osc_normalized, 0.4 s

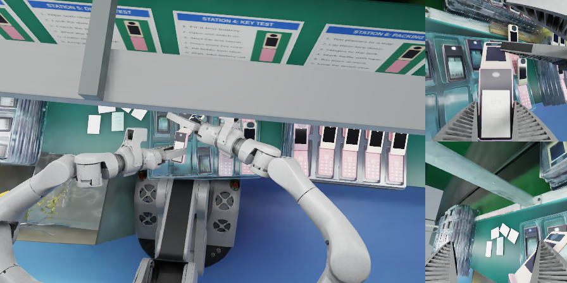R 586 -13 224, 39 77 -50, 12 -58 -80, 119. L 481 1 183, 30 -58 -75, -14 -81 57, 51. Camera 346 -137 1328, 15 2 -99, 9 -100 0

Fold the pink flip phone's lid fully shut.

[-0.154, -0.035, -0.082, 0.000, 0.000, 0.000, -0.99, -0.014, -0.008, -0.011, 0.000, 0.007, -0.003, 0.33]
